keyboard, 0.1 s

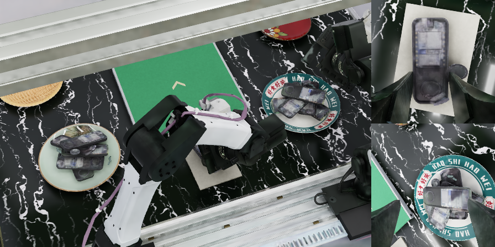R 331 1042 965, -3 63 78, 82 46 -34, 86. L 64 1160 784, -41 68 61, 84 3 53, 47. Camera 1198, 0 80 61, 100 0 0

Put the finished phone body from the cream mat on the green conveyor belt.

L> a12 r8 w18 e1 x45
